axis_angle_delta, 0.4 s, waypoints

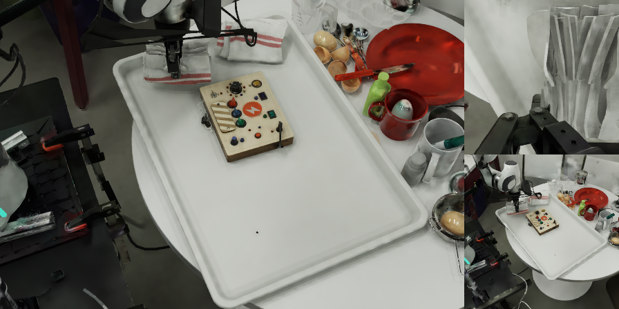R 444 176 57, 1 1 -100, -39 -92 -1, 59. Camera 201 -725 1060, 22 52 -83, 92 -39 0

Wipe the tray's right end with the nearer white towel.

position: -0.8 -0.2 3.0; rotation: -0.63 0.55 -0.56 0.9; gripper: 2.5
